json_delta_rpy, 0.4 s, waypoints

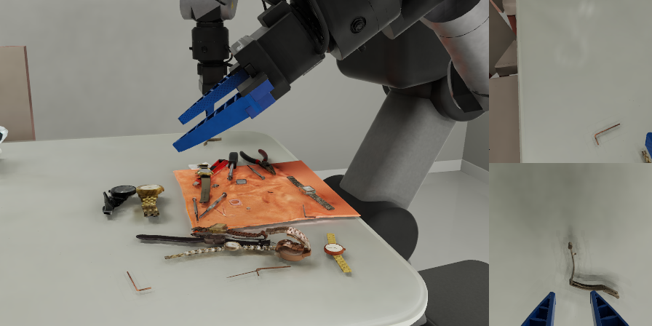R 224 -342 46, 0 0 -100, 16 99 0, 24. L 434 325 209, 78 -21 -59, -26 -97 0, 101. Camera 542 779 324, -33 -89 -31, -94 34 0

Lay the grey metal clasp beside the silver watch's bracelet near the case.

{"right": {"position": {"x": -8.3, "y": 2.8, "z": -33.3}, "rotation": {"roll": 0.2, "pitch": 0.5, "yaw": 0.1}, "grip": 0.15}}
